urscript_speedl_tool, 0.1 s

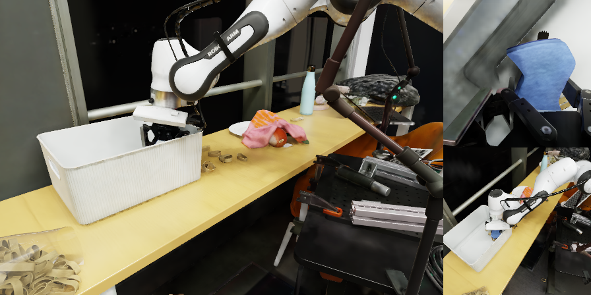R -175 364 802, -12 99 2, -99 -13 8, 65. Camera 430, 0 38 93, 100 0 0

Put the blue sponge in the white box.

speedl(in_tool([0.000, 0.000, -0.005, 0.00, 0.00, 0.00]), a=5)
rq_move(184)
